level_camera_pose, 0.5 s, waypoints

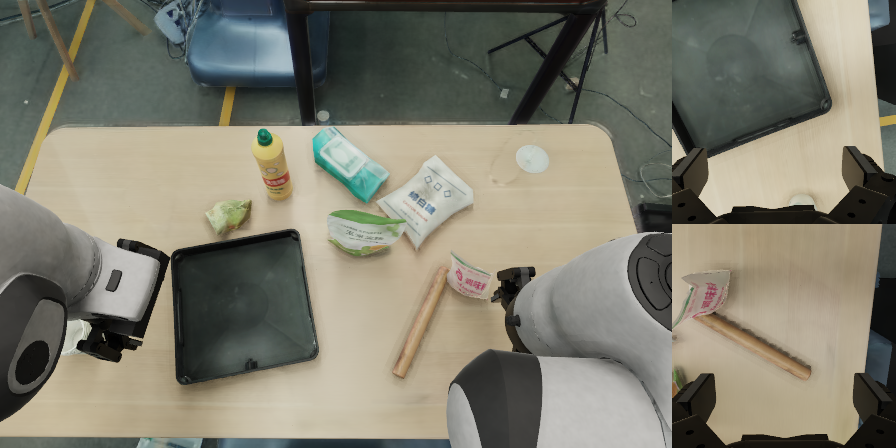R 213 580 80, 2 100 5, 4 5 -100, 85. L -274 592 118, 3 100 0, -18 0 -98, 85. Camera 893, -2 93 38, 100 2 0
R553645270502600505504505400085 L432648279503600500482500402085

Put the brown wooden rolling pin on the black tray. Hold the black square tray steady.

R549662274501600503535502406085 L426664288504600494452497412085
